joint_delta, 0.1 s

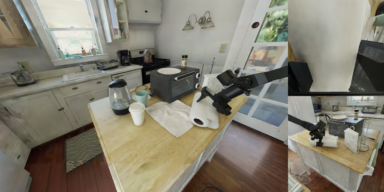R joints -20 113 75 -18 -22 -122, 475 -103 55, 61 17 -78, 73 27 63, 83. Camera 312 471 419, 70 -53 -48, -63 -77 -7

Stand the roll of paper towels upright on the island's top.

R498492490511497522486
